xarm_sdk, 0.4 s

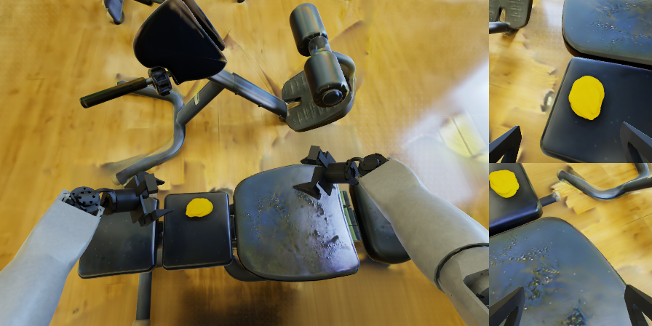R 702 -137 144, 26 69 -67, 94 -35 0, 84. L 631 253 144, 32 -68 -66, -93 -36 -8, 84. Base. Camera 378 58 860, 45 -4 -89, -1 -100 4
right.set_servo_cartesian([702.3, -137.2, 144.2, 179.9, -47.8, 69.4])
right.set_gripper_position(797)
left.set_servo_cartesian([631.4, 252.9, 143.7, -173.1, -48.5, -74.1])
left.set_gripper_position(794)
base.move(0.0, 0.0, 0.0)

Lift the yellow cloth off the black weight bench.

right.set_servo_cartesian([708.7, -126.2, 128.6, 179.7, -47.6, 74.0])
right.set_gripper_position(798)
left.set_servo_cartesian([632.2, 252.5, 123.4, -174.2, -47.4, -77.5])
left.set_gripper_position(787)
base.move(-0.2, 0.0, 0.0)
